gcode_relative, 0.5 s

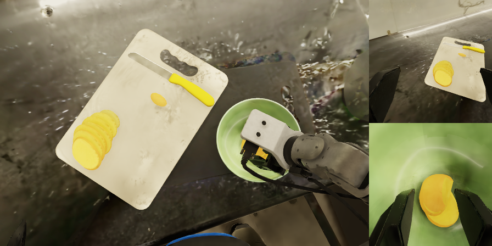R 246 -125 46, 31 42 -86, 82 -57 2, 41. L 163 271 235, 87 -39 -30, -39 -92 5, 82. Camera 102 24 842, 25 -3 -97, -13 -99 0

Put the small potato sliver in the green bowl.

T1 G91 G1 X-0.8 Y0.8 Z-0.4 A0.1 B0.1 C0.0 S41.3
